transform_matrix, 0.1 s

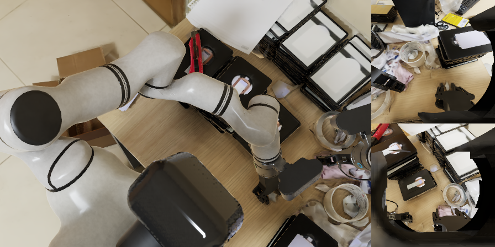R 453 -118 61, 11 23 -97, 90 -44 0, 60. L 288 -81 15, -5 -38 -93, -99 13 0, 32. Camera 40 -37 1011, 21 22 -95, 73 -69 0
right matrix: 0.423 0.899 0.114 0.453 0.869 -0.438 0.229 -0.118 0.255 0.002 -0.967 0.061; gripper: 0.060
left matrix: -0.120 -0.992 -0.050 0.288 -0.917 0.130 -0.376 -0.081 0.379 0.001 -0.925 0.015; gripper: 0.032

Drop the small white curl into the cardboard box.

right matrix: 0.423 0.899 0.114 0.453 0.869 -0.439 0.229 -0.118 0.256 0.002 -0.967 0.061; gripper: 0.062
left matrix: -0.119 -0.992 -0.049 0.288 -0.920 0.129 -0.371 -0.082 0.374 0.001 -0.927 0.015; gripper: 0.033
